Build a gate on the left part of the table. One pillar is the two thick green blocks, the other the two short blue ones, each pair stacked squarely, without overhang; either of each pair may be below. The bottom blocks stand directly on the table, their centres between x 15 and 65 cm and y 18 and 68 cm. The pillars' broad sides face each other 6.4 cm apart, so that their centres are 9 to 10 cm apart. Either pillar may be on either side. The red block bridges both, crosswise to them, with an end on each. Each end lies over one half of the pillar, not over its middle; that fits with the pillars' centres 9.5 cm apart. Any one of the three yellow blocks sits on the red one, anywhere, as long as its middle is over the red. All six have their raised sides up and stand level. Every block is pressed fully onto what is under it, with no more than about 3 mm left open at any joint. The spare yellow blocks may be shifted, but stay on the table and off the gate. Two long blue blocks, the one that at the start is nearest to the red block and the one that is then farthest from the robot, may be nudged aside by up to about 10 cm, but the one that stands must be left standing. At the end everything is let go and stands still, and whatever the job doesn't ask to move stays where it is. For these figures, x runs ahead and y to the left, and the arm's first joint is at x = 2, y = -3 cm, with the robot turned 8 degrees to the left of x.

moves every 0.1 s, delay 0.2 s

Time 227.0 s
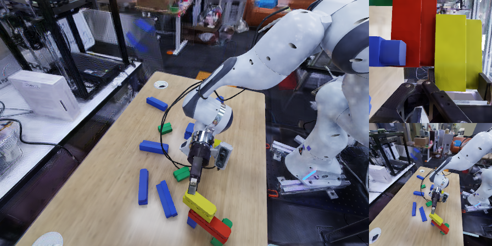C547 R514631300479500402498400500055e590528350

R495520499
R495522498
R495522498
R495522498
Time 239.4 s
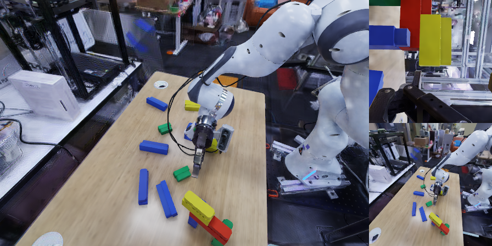C547 R518629319478499402499400501087e590528358

R500501498
hold
hold
R499501501
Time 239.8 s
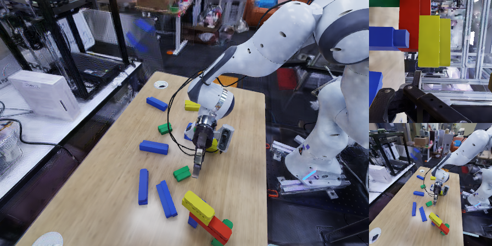C547 R518629319478499402499400501087e591528358

R499501501
R499501501
hold
hold
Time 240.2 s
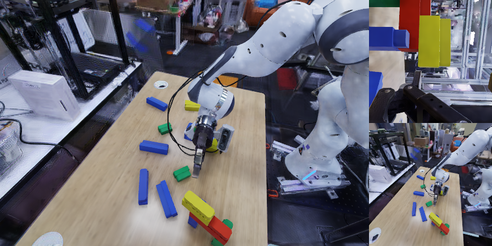C547 R518629319478499402499400501087e591528358

hold
hold
hold
hold
